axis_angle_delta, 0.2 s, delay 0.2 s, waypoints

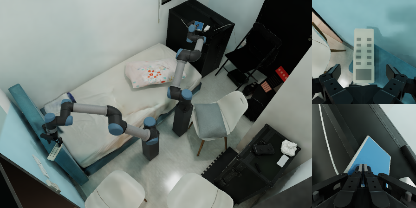R 648 -1021 878, 41 -73 -54, -48 -68 55, 1. L 244 1038 1021, -19 32 -93, 85 52 0, 85. Camera -857 917 2775, 42 -36 -83, -65 -76 1

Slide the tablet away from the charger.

right position: 0.0 4.6 0.0; rotation: -0.55 0.82 0.12 34.0; gripper: 4.2
left position: 0.0 0.0 -0.1; rotation: -0.60 -0.03 -0.80 0.5
